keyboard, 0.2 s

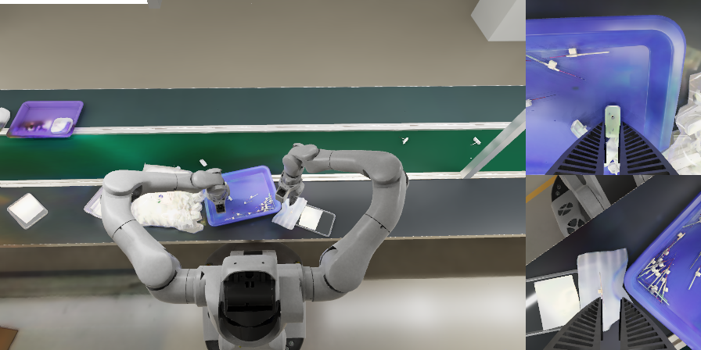R 127 1219 630, 0 100 0, -84 0 55, 23. L -183 1300 678, -6 96 28, -97 0 -22, 18. Camera 1326, 1 85 53, 100 -1 0

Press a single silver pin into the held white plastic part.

R> a37 f5 w9 e6 z2 L> d2 r18 w3 k1 q3 l3 x18
